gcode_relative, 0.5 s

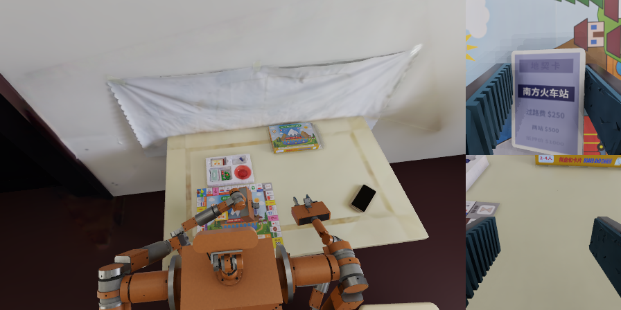R 400 -387 116, 88 8 -47, 9 -100 1, 59. L 392 -141 30, 4 -35 -94, -100 3 -5, 42. Camera -147 -15 1348, 57 -3 -82, -9 -100 -3

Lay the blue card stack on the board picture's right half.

T1 G91 G1 X0.0 Y0.0 Z0.0 A0.0 B0.0 C0.0 S60.2
T2 G91 G1 X-2.3 Y-2.0 Z-5.3 A0.2 B0.1 C0.1 S55.4
